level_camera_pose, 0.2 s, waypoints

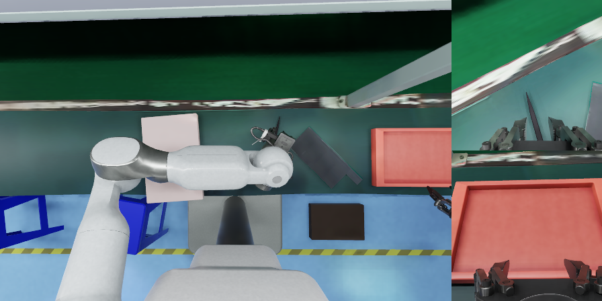R 681 760 -107, -1 82 57, 100 0 1, 74. L 162 799 90, 24 86 44, 89 0 -47, 30. Camera 849, -4 100 2, 100 4 0
R670690223499582557600500501074 L540700272524586544589500453030

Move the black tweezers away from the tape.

R670690223499582557600500501073 L540700272524586545588500453029
